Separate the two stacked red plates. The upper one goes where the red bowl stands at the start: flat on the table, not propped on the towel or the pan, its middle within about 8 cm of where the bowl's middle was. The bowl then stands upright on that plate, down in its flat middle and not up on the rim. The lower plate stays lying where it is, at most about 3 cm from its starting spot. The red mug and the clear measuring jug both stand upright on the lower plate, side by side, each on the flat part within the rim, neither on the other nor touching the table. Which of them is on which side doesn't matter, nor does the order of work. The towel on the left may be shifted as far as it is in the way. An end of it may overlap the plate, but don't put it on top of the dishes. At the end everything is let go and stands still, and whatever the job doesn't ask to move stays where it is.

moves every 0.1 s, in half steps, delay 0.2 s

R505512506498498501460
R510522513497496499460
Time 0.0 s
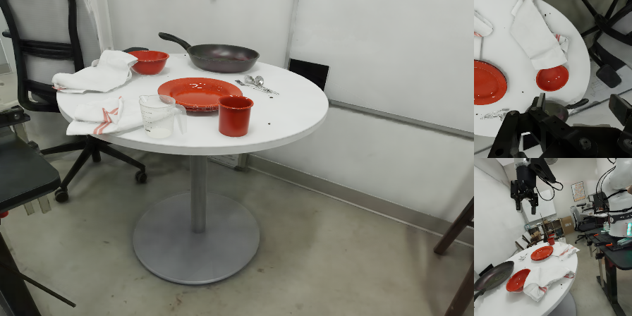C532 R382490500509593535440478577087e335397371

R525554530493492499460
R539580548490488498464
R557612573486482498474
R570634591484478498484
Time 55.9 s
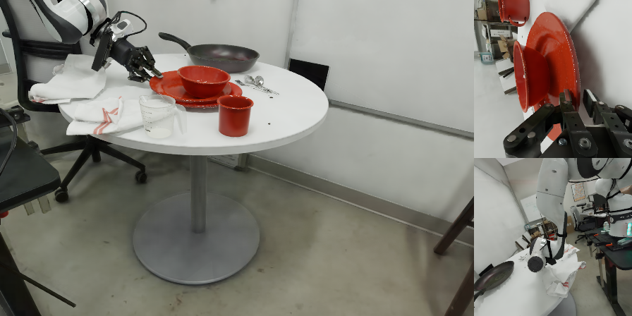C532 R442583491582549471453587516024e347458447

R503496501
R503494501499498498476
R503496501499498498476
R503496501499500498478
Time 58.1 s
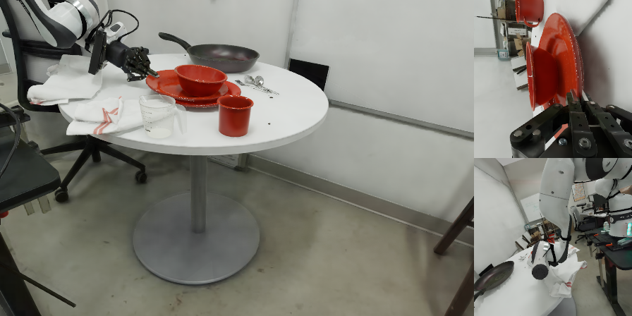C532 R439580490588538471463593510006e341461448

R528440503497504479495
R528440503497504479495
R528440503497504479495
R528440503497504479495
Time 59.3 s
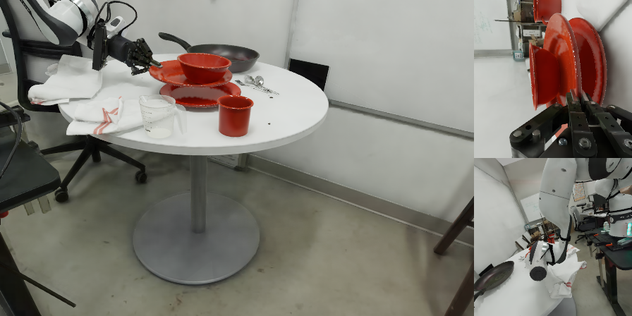C532 R443573491591529469473596509007e339462448

R498502496
R498502496
hold
hold
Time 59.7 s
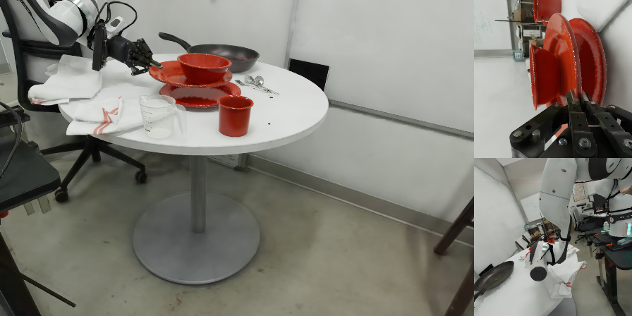C532 R443573491591528469473596509007e339461448

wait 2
R503488501
R506476504
R512450512
R519424518
R512412526
R501412530502498504493
R463434545501494506493
R430458558501490506493
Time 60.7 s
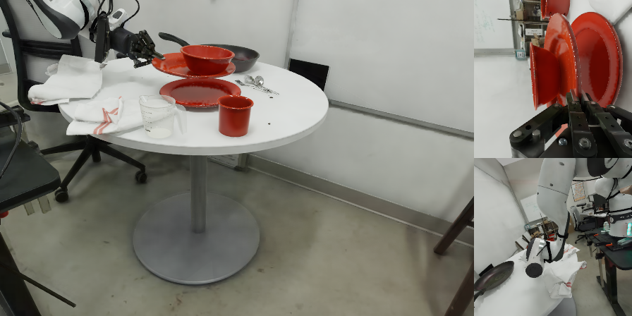C532 R445564495591528469474596509007e339457447

R398476570499486507493
R380488579499484507493
R375492583499484507493
R380492585499484507493
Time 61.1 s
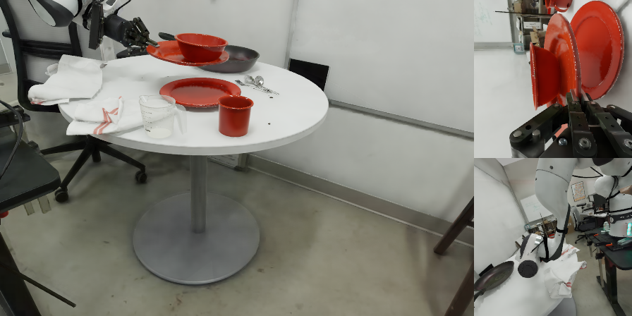C532 R434559504592530476471595508007e336453446

R386490589501486506493
R391490589501488506493
R392492591499488507493
R390494592499488507493
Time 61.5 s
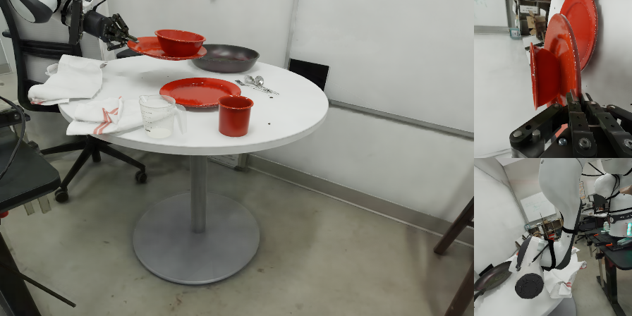C532 R415559517594532485468595505007e329453445

R389498594499488507493
R389502594501486506493
R399514587501488506493
R409524581499490507493
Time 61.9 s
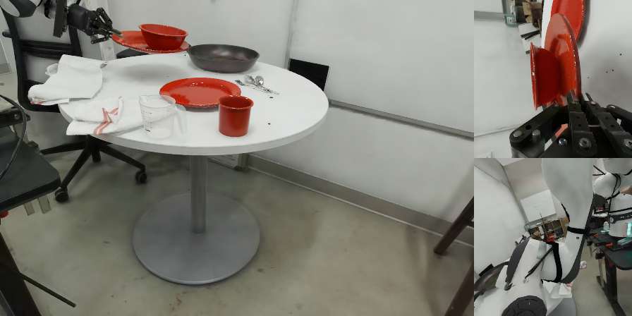C532 R396557530593535494465594503007e324455445

R433540565498494505493
R453552552498496505493
R473570538
R485582531500498504493
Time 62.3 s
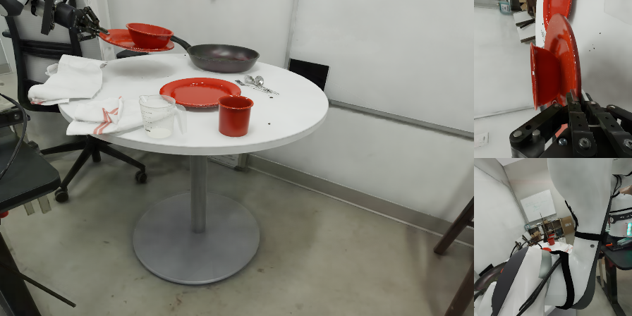C532 R385562538593537498463593501007e321461446

R494590525499500507493
R496592521501502508493
R497582523502502510493
R495568524503502512493
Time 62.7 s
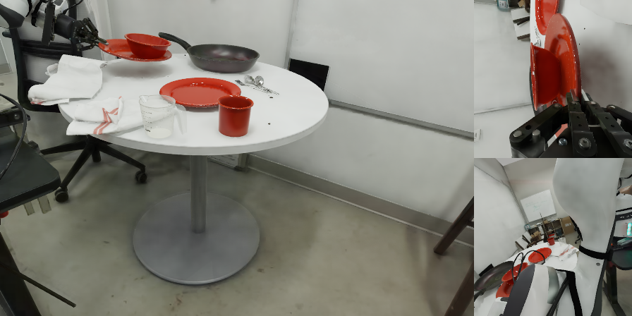C532 R384573538593538498462593499007e321469447

R492556526503500516493
R487548525505500520493
R487540524505500522493
R487538524504500523493
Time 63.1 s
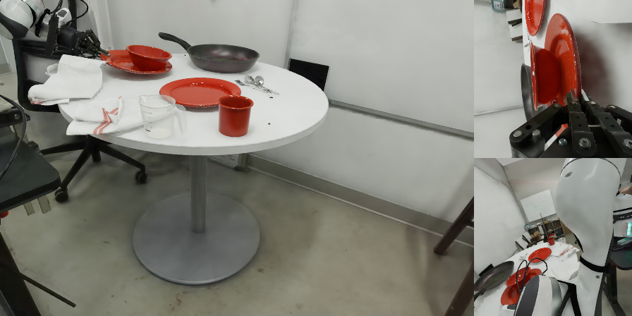C532 R384580538592540497460592499007e323474448

R485538520503500521493
R484536518502498519494
R486534517501498517494
R486532517501498517494
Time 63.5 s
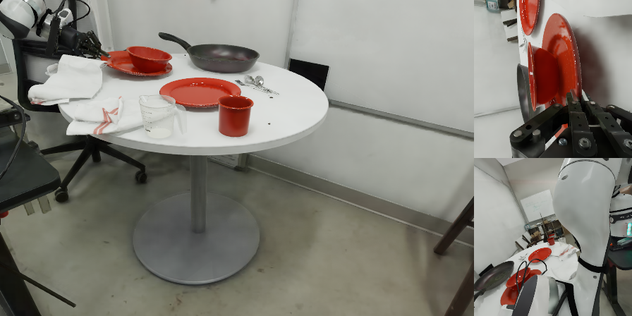C532 R384580539591542497458591501006e324475449

R486532517501498517494
R486532517501498517494
R487530515500498515495
R489528509500498511495
R491524504501498508495
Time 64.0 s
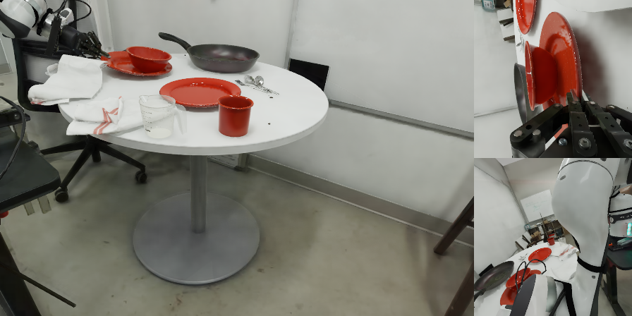C532 R384581540589545498455589501006e325475449

R492520501
R494518501
R494516501
R494514501
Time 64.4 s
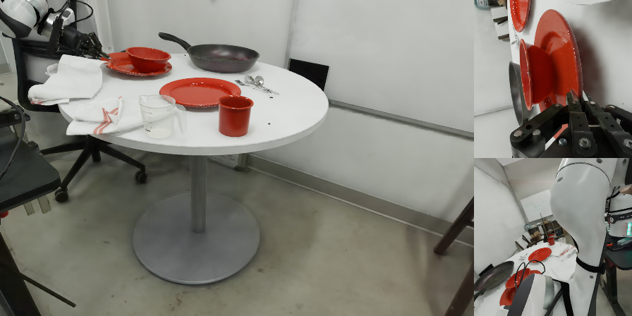C532 R383583541588547498453588501006e325475449

R496510500
R496508500
R497506499
R499504498
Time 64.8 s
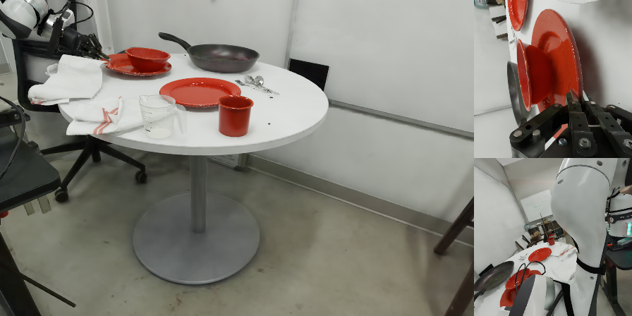C532 R383584541588548499452588501007e325476449

hold
hold
hold
R499500498500502500517
R499500498500502500517
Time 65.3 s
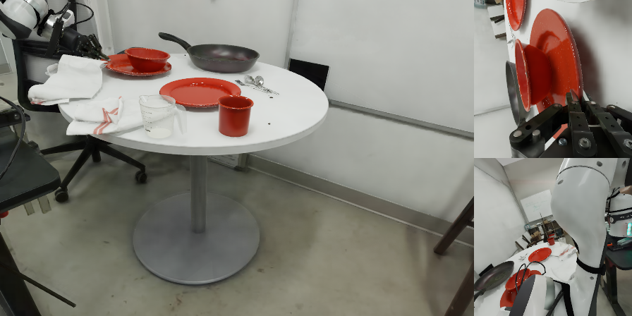C532 R383584541587549499451587501007e325476449

R499500498500502500517
R508486499499500494509
R511482500499500494500
R509484496499500492500
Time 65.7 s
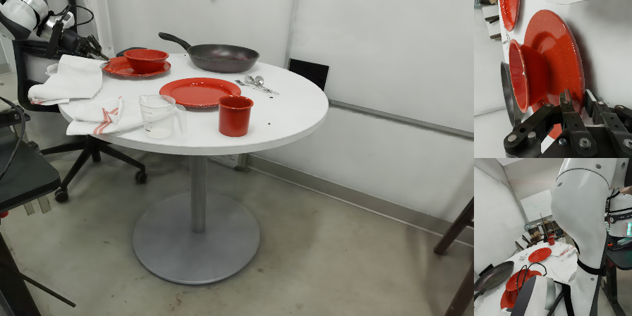C532 R381586541586551499449586502024e326476449

R509484496499500492500
R509484496497500493500
R506486499498500495500
R503490501
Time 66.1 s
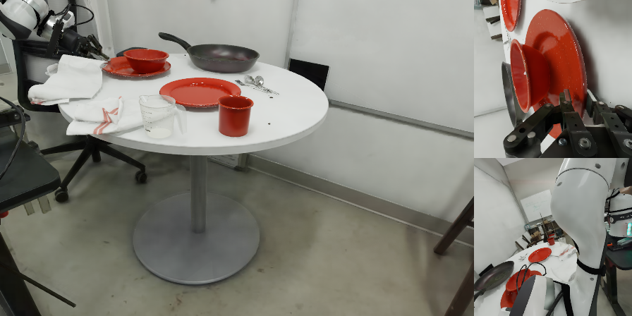C532 R382586541587550498450587501024e326476449

R503490501
R494490501
R486492502
R473494503
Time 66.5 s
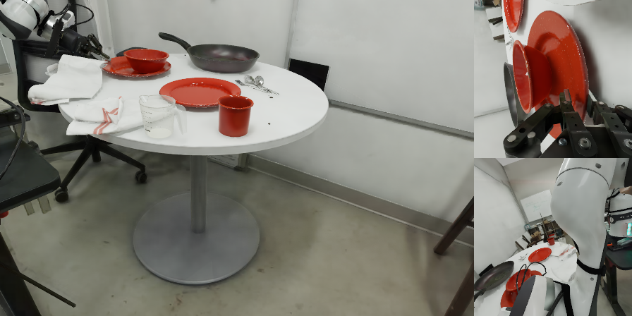C532 R382585541587549498451587501024e325476449

R465494505
R453488504500500504500
R444482503500500511500
R452462500501504526500
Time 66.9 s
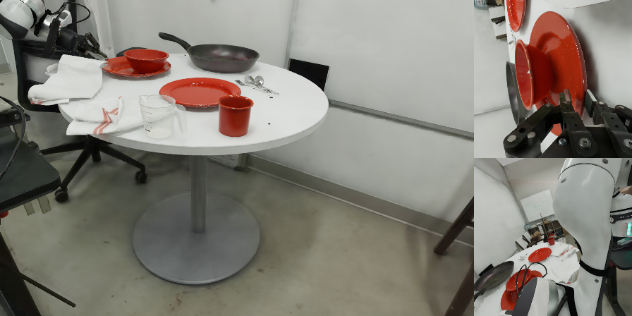C532 R379584541588548499452588500024e324475448

R462444493501506541500
R485424487501510561516
R503412483502512576516
R543430487504518582514
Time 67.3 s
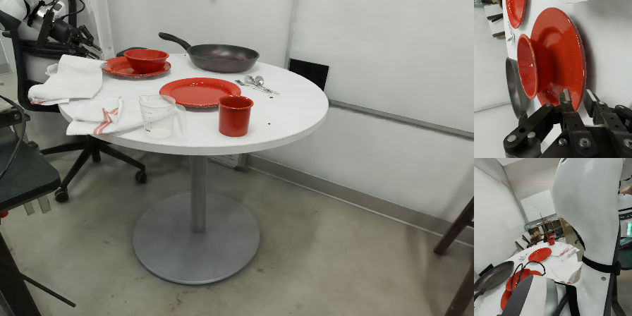C532 R374576544583555499445583502026e326468448

R569452493507522578505
R581484499509522568500
R578510507509522559500
R556524512511518548500
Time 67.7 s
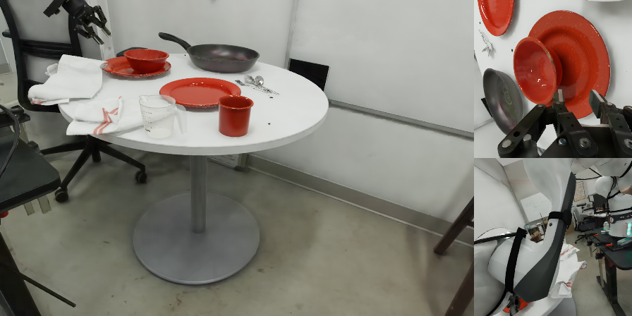C532 R387564545559580491421560511040e341454446

R538524525511516539500
R516520530509510529500
R503520531508506523500
R490520526507504516500
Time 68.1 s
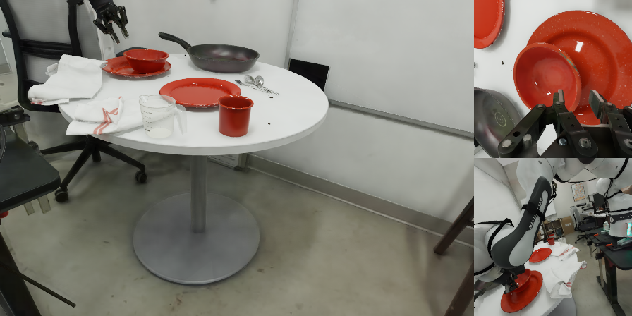C532 R399565544543590489413544520040e353453445

R485518520506504513500
R481516515504502509500
R482514515504502509500
R483512512504502509500
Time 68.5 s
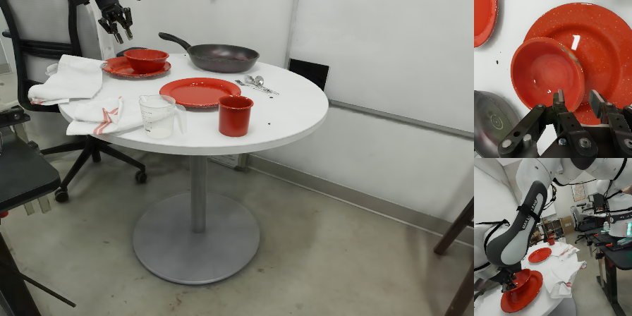C532 R400566546540591489411541521040e355455445

R485512511504502509500
R489510509503502507500
R494508507
R498504505
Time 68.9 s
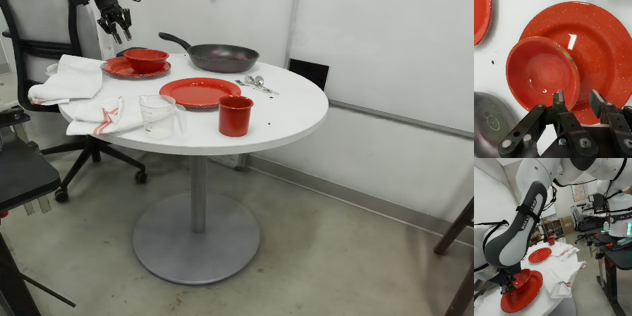C532 R398567547537592490410539522040e356456445

R500502504
hold
hold
hold
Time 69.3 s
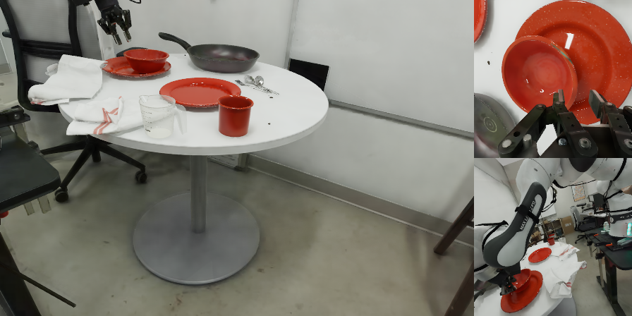C532 R398567548536593490410537523040e356457445

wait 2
R502510499
R505518498
R514538496
R523556496
R525560497
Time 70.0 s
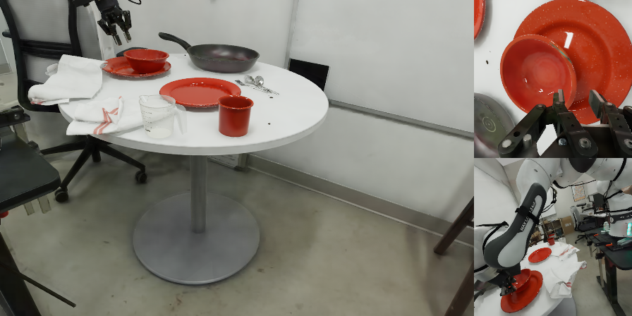C532 R398569547536593491410537523040e356458446

R526558499
R521542504
R518526505
R513510505
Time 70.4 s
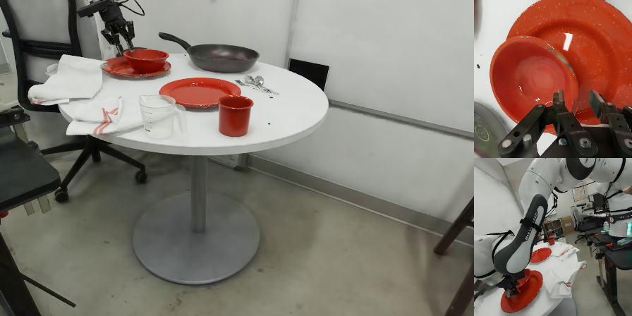C532 R400579546535593490410536523040e358463447

R510502507
R509496505
R508496503
R507498501500498496460
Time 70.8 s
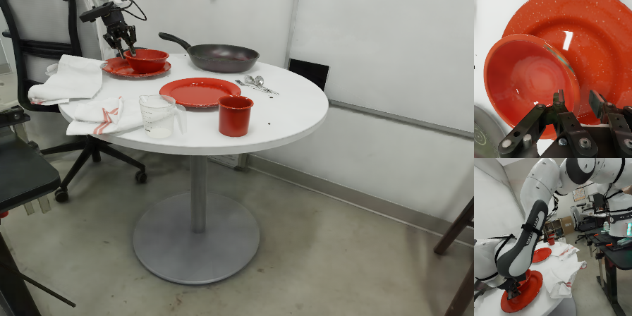C532 R401580547535593491410536523040e358465447

R506498499498498496460
R506498499498498496462
R506498499500500496472
R504498500500500496482
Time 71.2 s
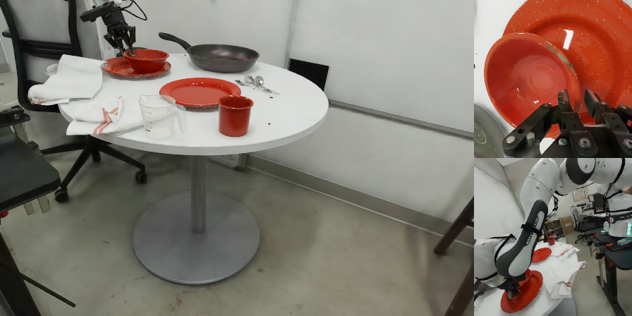C532 R401580547535593491410536523019e358465447

R501498502501500497491
R500498500
hold
hold
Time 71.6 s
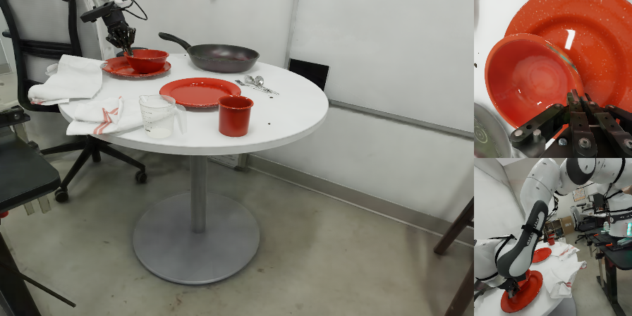C532 R402580547536593491410537522004e358465447

hold
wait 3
R501486497
R499476498
R499470498
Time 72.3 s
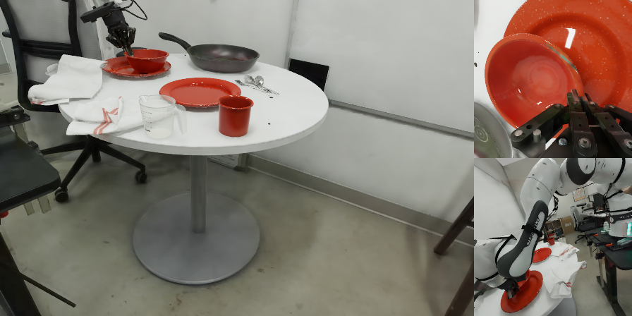C532 R402580547536593491410537523004e358465447

R498464496
R498468495
R498474490
R496482486
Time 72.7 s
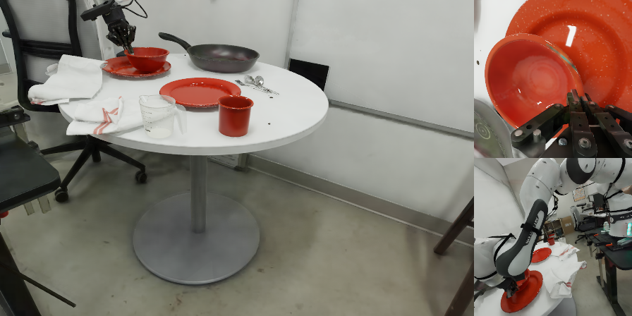C532 R402577548536593492410537523004e358464447

R495486485
R495488485
R495488485
R496488486
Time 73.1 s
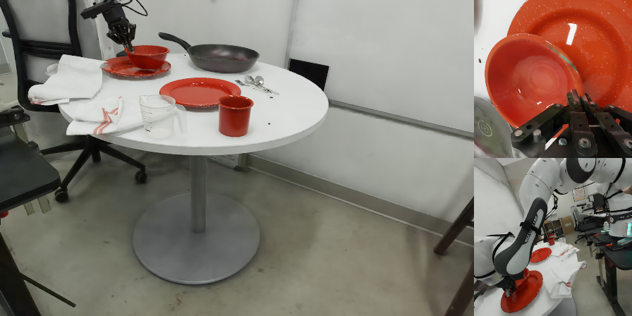C532 R402576549536593493410537523004e358463447

R497490488
R498492490
R497496493
R498500496
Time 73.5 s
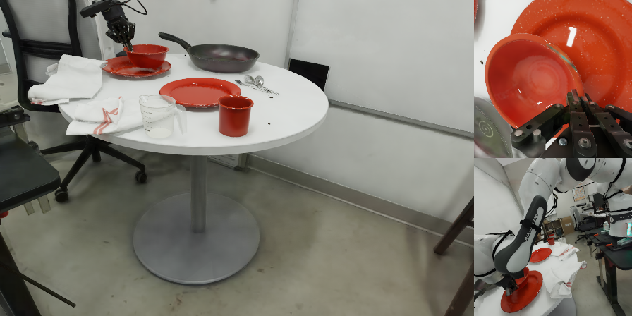C532 R402575547536593492410537523004e358462446

hold
hold
R499502503
R500502504
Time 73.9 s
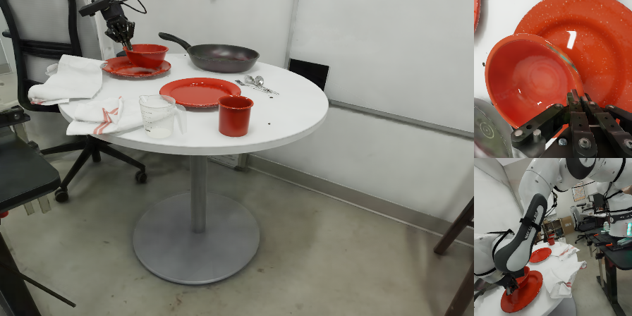C532 R402575546536593491410537523004e358461446

R500502504
R500502504
R500502504
R500502504
R500502504
R502502504
R502502504
R487504501
R471504500
R446508498
R426512492
R440522488
R460528485
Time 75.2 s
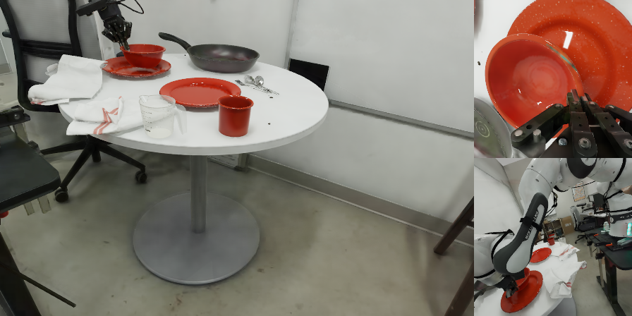C532 R396575547536593491409537522004e356461447

R485526487
R502522490
R508516494
R507512497
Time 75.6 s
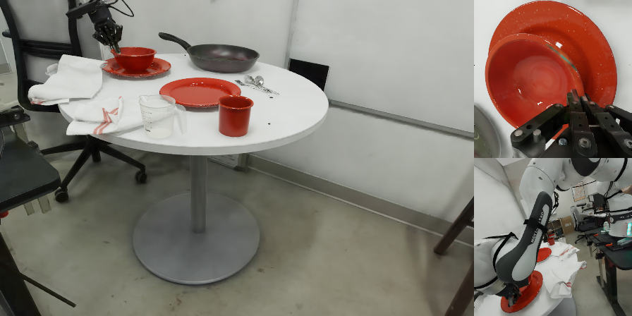C532 R390579546536593490410537521004e354461447

R506508499
R506506499
R504506500
R504504500
